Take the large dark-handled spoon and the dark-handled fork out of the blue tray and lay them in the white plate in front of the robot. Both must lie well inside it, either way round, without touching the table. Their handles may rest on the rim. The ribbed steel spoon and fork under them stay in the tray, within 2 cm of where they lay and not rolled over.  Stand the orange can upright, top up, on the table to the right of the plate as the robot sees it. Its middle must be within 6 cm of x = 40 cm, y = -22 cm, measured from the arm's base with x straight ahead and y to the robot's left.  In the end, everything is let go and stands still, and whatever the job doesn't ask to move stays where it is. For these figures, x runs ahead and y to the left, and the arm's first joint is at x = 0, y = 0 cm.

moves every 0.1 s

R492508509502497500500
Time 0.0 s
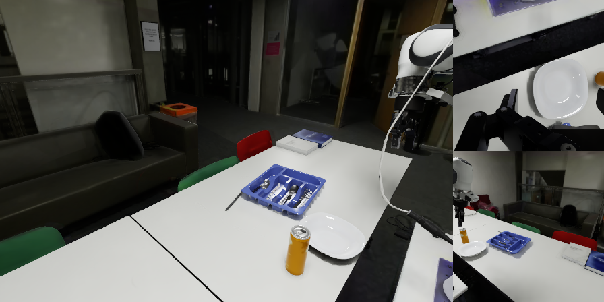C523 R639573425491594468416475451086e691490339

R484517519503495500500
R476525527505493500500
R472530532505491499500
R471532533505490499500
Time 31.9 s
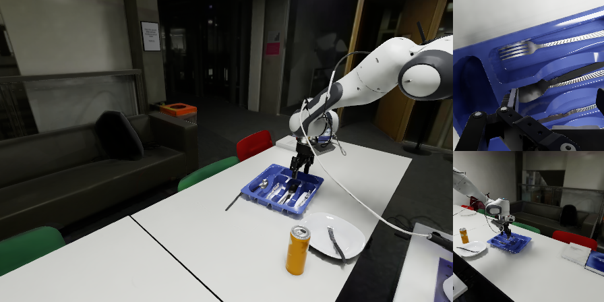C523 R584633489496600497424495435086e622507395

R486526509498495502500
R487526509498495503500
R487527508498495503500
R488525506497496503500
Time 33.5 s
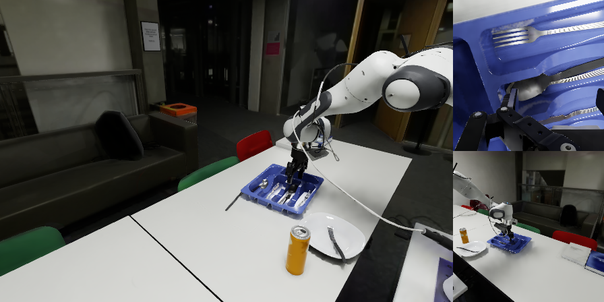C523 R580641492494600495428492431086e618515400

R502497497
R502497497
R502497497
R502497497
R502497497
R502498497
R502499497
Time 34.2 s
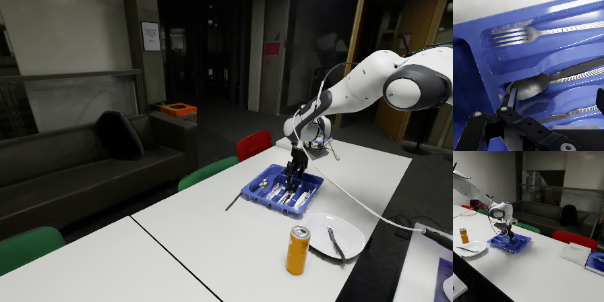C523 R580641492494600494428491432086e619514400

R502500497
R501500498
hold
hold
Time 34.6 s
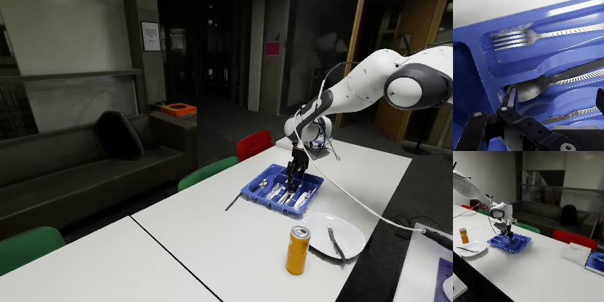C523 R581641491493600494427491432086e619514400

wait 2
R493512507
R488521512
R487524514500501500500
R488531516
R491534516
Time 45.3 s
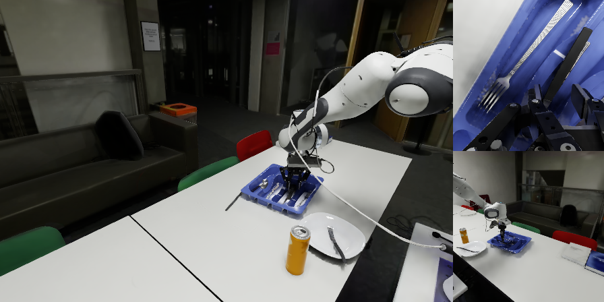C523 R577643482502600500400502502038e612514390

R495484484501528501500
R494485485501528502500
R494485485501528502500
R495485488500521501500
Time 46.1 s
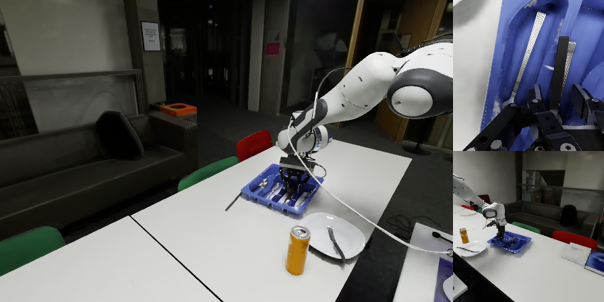C523 R576643479502600500406501534038e611513387

R498485494500504501500
R497486493500503501500
R498488493
R499492494
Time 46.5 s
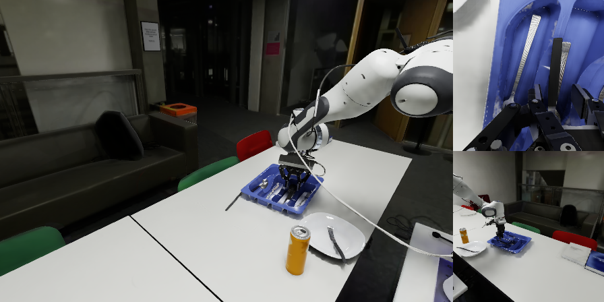C523 R574640478501600501407500536038e611512385

R501496496
R502499498
R502501500
hold
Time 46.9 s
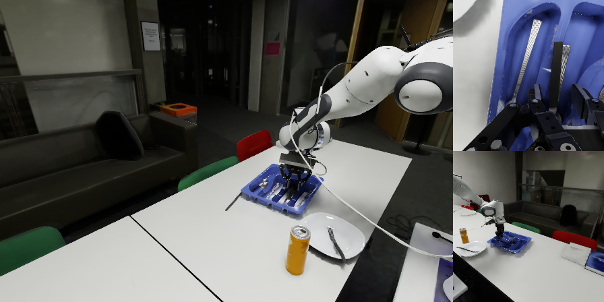C523 R575639477500600500407500537038e612511385

hold
R500501502
R500501502
R500501502
R500501502
R500501502
R500501502
R500510505
R500518507
R499524509
R498527511
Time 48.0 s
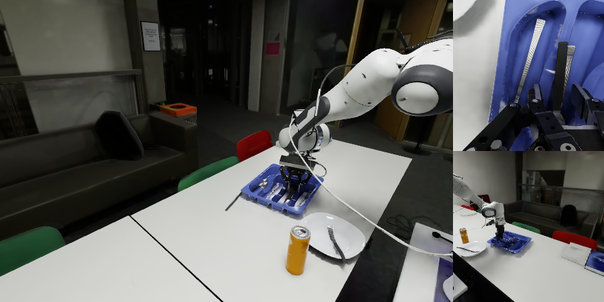C523 R576642477502600499407502537038e611512386

R496525511
R495522511
R494519511502499502500
R493516510502499503500
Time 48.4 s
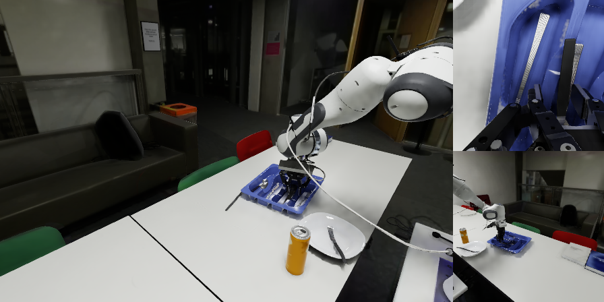C523 R577647478504600498407504537038e609515388

R493515510502499503500
R493515510502499504500
R493514510502499504500
R493512509502500503500
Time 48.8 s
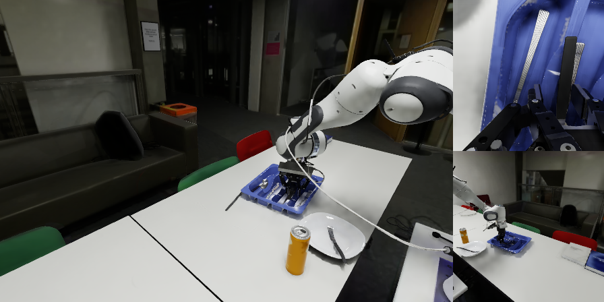C523 R576650479503600498407504536038e609517389

R493510508502500503500
R493508507502500503500
R493507506502500503500
R493507506502500503500
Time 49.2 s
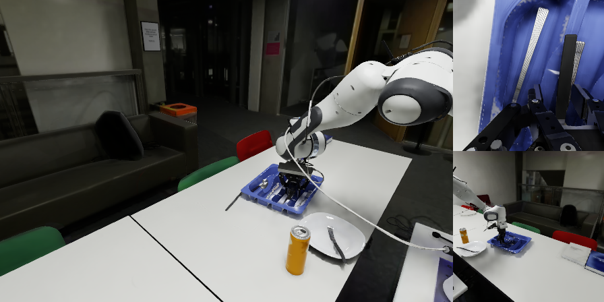C523 R576650480503600498407504536038e608518390

R494506506502500503500
R495506505502500503500
R498505504
R499503502
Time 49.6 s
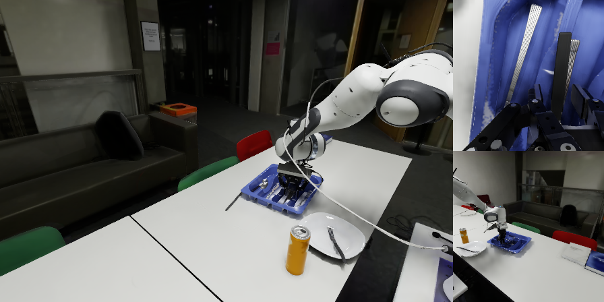C523 R575652481501600500407501536038e608519390

hold
hold
R499498499
R500498499
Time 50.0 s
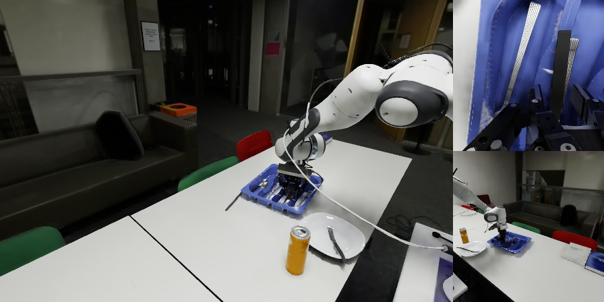C523 R575652481500600500407500536038e608519391

hold
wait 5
R500499498500500500462
R500499498500500500462
R500499499500500500465
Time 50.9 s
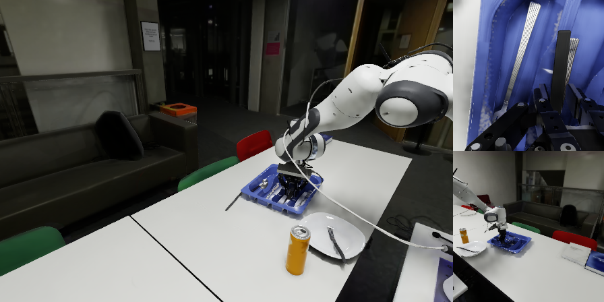C523 R575652481500600500407500536021e608519391

R500499499500500500475
R500499499500500500484
R500499499500500500486
R500499499500500500486
R500499499500500500486
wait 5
R501500498
hold
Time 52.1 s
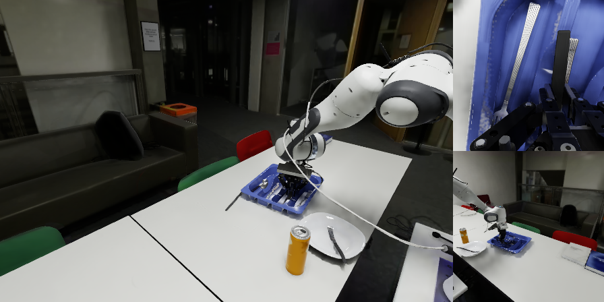C523 R575652481500600500407500536014e608519391

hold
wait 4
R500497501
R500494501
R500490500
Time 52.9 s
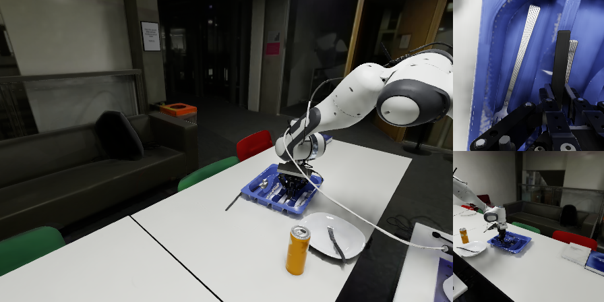C523 R574651481500600500407500536014e608518390

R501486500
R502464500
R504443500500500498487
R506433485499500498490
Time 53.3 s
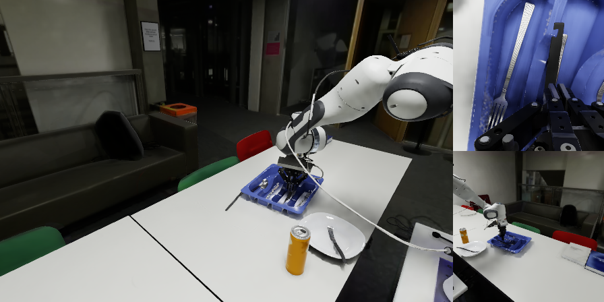C523 R573642483499600502406498535002e611514388

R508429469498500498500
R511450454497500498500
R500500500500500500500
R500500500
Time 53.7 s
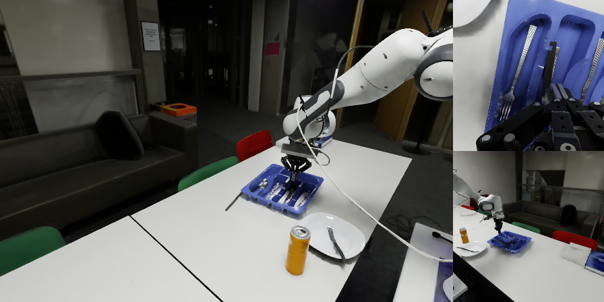C523 R573628476498600502406497533000e618504381

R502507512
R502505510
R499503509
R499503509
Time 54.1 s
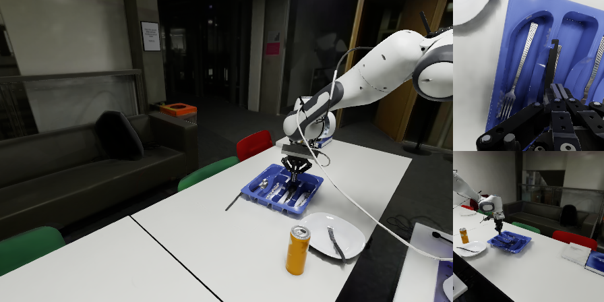C523 R574629476498600502406497534000e618504382

R501514517501501498534
R503523523500502498534
R504529527500503497532
R502526524500502498522
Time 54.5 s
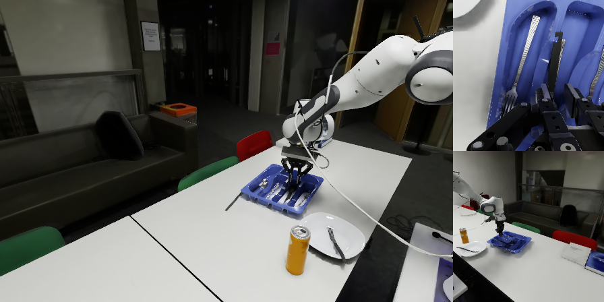C523 R576633479500600502407499536026e616507384

R499524522500502498513
R497521520
R496519518
R496517517499501500500
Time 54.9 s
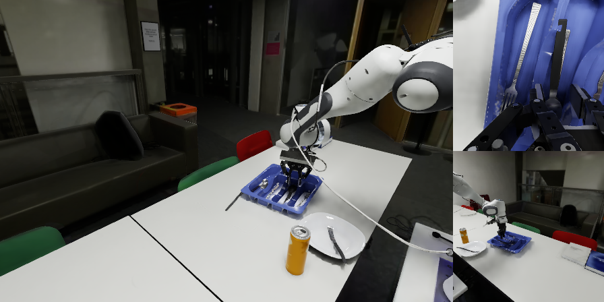C523 R577638482501600502407500537035e613511387

R497516516
R497515515
R497514514499501500500
R497514513
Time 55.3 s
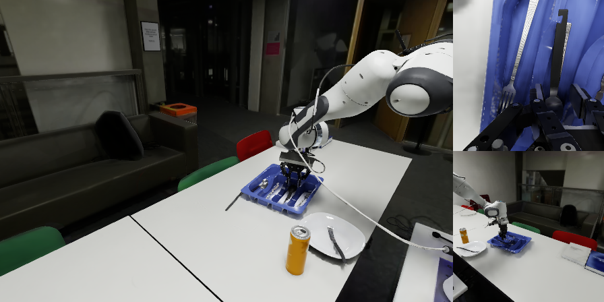C523 R577641485501600502408501538035e612513389

R496513512
R496511510
R496509509
R496507507
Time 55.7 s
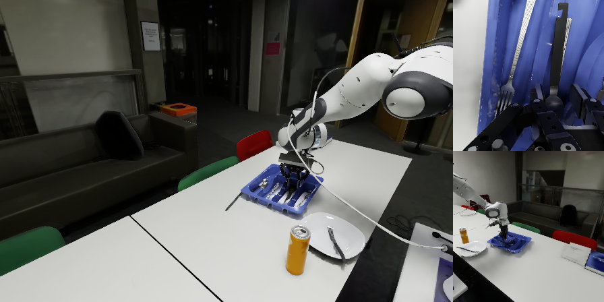C523 R577642486502600502408501539035e611515390

R496506507
R496505506
R496505506
R497505505
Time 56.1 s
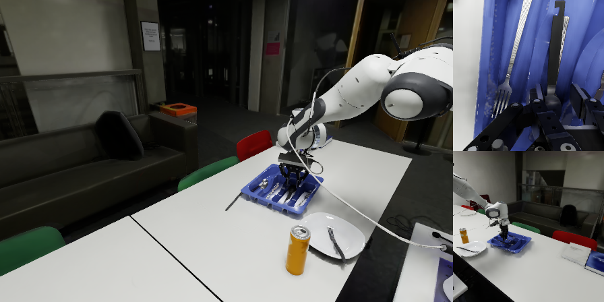C523 R576643487501600502408500539035e611516391

R498504503
R499503501
hold
R500499498
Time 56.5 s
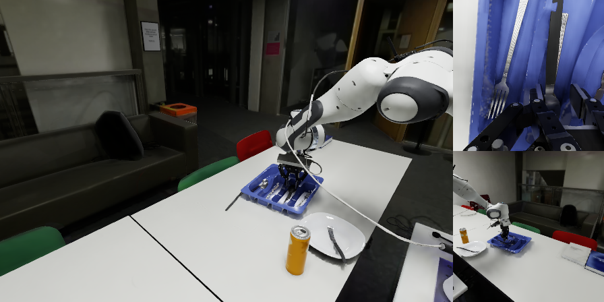C523 R576644488501600501408501538035e610517392

R500498498
R501498498
R501498498
R501498498
R501498499
R501498499
R501498499
R501505496
R501510494
R501514493
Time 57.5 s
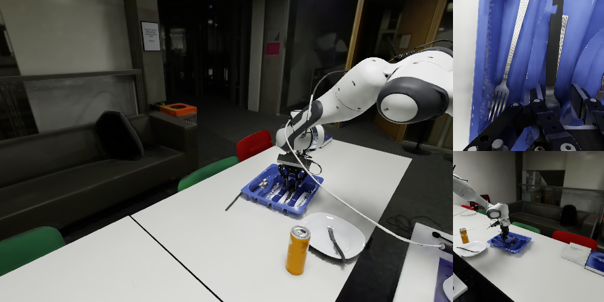C523 R576645487501600500408501538035e610518392

R501516493499501500500
R501516496
R501515498
R501515499
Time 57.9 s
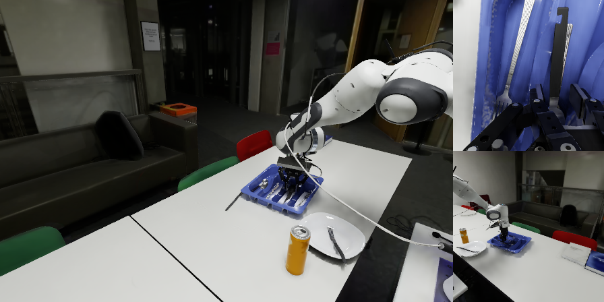C523 R576648485501600498408502539035e609518393

R501515500
R501516500
R501513502
R501511503503499501500
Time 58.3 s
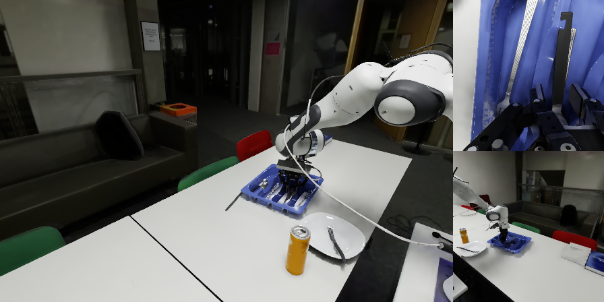C523 R576650484501600497408502539035e609519393

R501508504503499501500
R501507504503500500500
R501506504503500500500
R501506504503500500500
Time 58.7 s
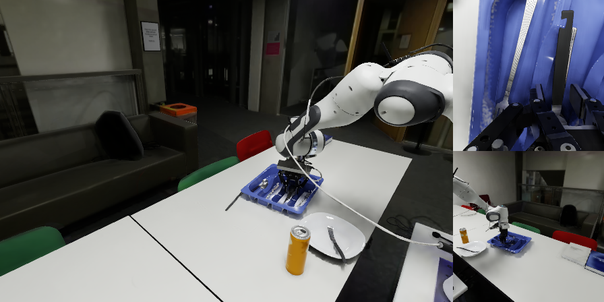C523 R576651484501600498408501539035e609519393

R501505503
R501504502
R501502501
hold
